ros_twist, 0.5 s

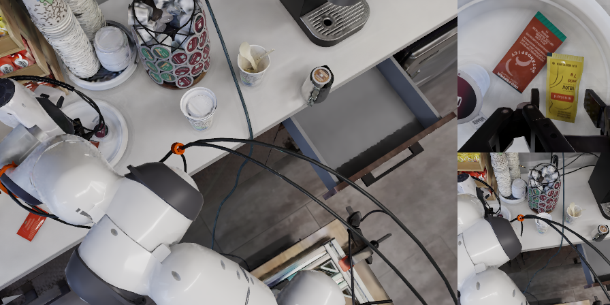R 653 252 20, -2 -2 -100, 4 100 -2, 53. Camera 163 25 1086, 23 -13 -96, -49 -87 0

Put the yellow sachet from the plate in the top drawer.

twist: {linear: {x: 0.000, y: 0.001, z: -0.012}, angular: {x: 0.00, y: 0.00, z: 0.00}}
gripper: {position: 0.053}
